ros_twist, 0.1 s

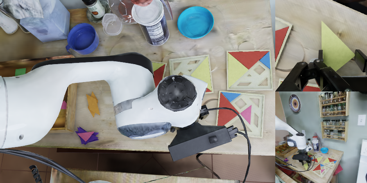R 296 -139 29, 2 4 -100, -37 93 3, 59. Camera 144 -205 856, 28 24 -93, 7 -97 -23

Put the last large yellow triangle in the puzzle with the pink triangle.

twist: {linear: {x: -0.001, y: -0.046, z: 0.007}, angular: {x: 0.00, y: -0.01, z: -0.72}}
gripper: {position: 0.049}
